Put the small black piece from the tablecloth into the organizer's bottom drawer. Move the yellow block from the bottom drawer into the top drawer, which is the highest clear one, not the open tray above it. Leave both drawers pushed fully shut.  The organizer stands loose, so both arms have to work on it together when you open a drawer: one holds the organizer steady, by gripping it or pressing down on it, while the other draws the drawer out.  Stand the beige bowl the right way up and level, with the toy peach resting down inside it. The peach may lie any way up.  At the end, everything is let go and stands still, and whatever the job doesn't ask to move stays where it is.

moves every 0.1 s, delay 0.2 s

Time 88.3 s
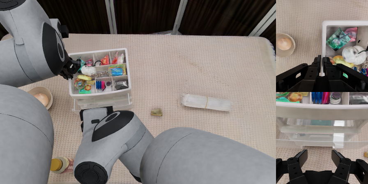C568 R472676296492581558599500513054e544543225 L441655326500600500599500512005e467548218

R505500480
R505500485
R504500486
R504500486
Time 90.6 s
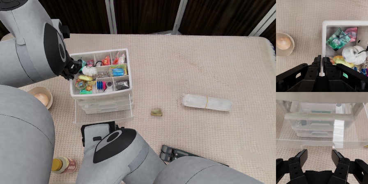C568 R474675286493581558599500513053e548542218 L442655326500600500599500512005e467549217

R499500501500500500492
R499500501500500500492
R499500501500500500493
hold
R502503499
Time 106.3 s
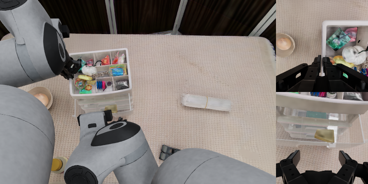C568 R475673293500584555599491513080e548542221 L442655327500600500599500512005e467549218

R485506532501500508500
R486506523500500506500
R487505517498500505500
R487505513498499505500
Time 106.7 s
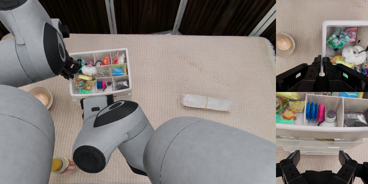C568 R474673307496580560599495513080e544544227 L442655327500600500599500512005e467549218

R489504508498499504500
R491504505498499504500
R491503503498499504500 L501501497
R492503503498499504500 L501502497
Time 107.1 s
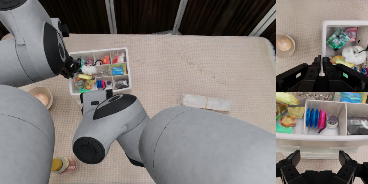C568 R472674310496580560599496512080e542545230 L442655327500600501599500512005e467549218

R492503503498499504500 L501502497
R492503503498499504500 L501502497
R492503503498499504500 L501502497
R492503503498499504500 L501502497
R493502491498499504500 L501502497498500500525
R495502479498499504500 L501501497498500500525
R503500471497499503500 L501490497498500500523
R511498464496499503500 L500478500500500500514
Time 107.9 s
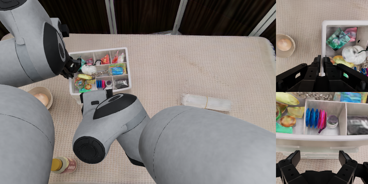C568 R472674310495580560599497512080e542545230 L442655327500600501599500512007e467548218

R529493467493500503500 L498462500501500501505
R545488473490500503500 L495450499
R553484481488500503500 L490448491502501502500
R557483487487500503500 L486449483502502503500
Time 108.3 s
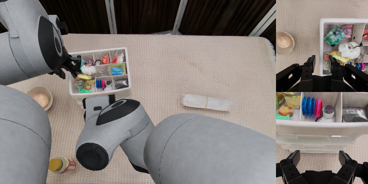C568 R476675305496582557599496513080e545544227 L443650326502600499599498513030e468549216

R553483489488499503500 L484461480501502504500
R548485487489499504500 L484472480501502504500
R540487486490498504500 L488484486501502504500
R535489486491498505500 L491493492501502504500
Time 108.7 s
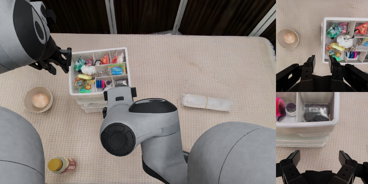C568 R493671305499588547599495511080e556542220 L440636322503600499599497514031e471551209

R531490486492498504500 L493498495501502503500
R528490486492498504500 L494501496500502503500
R529490487492499503500 L493502496500502503500
R530490487492499503500 L493501496500502503500
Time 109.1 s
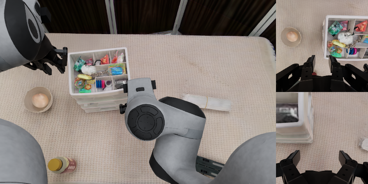C568 R506668306499592540599496512080e566542215 L439633321502600500599498514031e473552207

R533490488491499503500 L494501497501502502500
R534490488491499503500 L496500498
R528490487491499504500 L497500499
R521492487493499504500 L498500501
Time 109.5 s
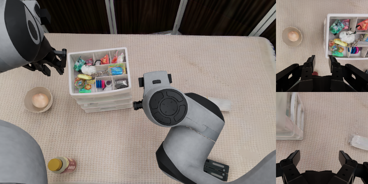C568 R517666307500594533599496512080e574543210 L438633320501600499599499512031e473552206

R509494486495499504500 L499500502
R499497486496498504500 L499501502
R494500487497498504500 L500501502
R492501488498499504500
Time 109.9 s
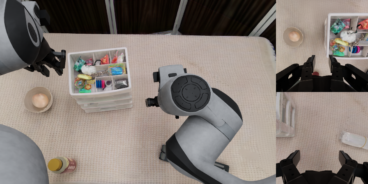C568 R526664307501596528599496512080e581545206 L438633319500600500599500512031e474553205

R492501489498499504500
R492501489498499504500
R493500491498499504500
R496499494499500503500
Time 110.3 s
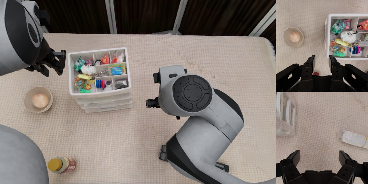C568 R526664305500596527599497513080e582545205 L438633319500600501599500512031e474553205

R498499497
hold
hold
hold
